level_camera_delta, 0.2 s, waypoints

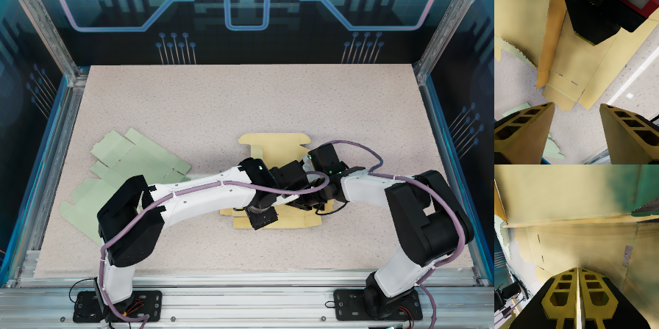R 112 937 430, -57 81 14, 82 57 0, 0. L 23 863 388, -4 95 31, 40 30 -86, 61. Camera 951, 0 86 50, 100 0 0

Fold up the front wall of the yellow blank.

R507507496498501496500 L512511477519537513510
